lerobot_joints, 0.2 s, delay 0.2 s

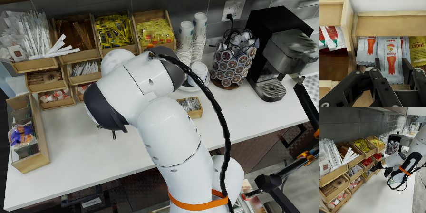R joints 36 34 -26 -132 12 208 12, 676 72 108, 73 -8 -67, 10 99 -1, 37. Camera -100 158 904, 58 -19 -79, -30 -95 1
{"j1.pos": 36.2, "j2.pos": 33.5, "j3.pos": -25.8, "j4.pos": -131.7, "j5.pos": 12.0, "j6.pos": 208.1, "j7.pos": 12.0, "grip.pos": 42}

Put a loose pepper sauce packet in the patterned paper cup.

{"j1.pos": 36.4, "j2.pos": 33.4, "j3.pos": -26.2, "j4.pos": -131.0, "j5.pos": 12.3, "j6.pos": 208.2, "j7.pos": 12.2, "grip.pos": 41}
